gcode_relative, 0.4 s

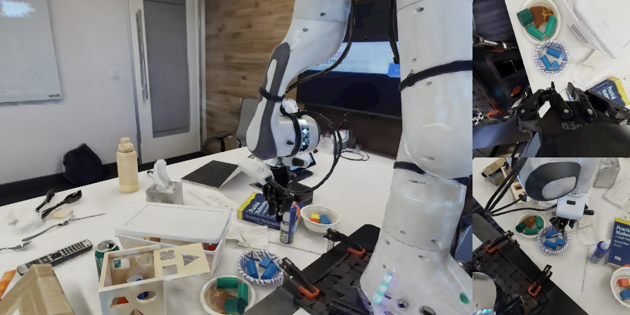R 368 -57 185, -3 -1 -100, 96 -28 -3, 38. Camera -105 556 632, 69 -65 -33, -68 -74 3

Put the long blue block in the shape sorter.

G91 G1 X-11.3 Y-56.5 Z-1.3 A-0.2 B-0.7 C-5.6 S37.9
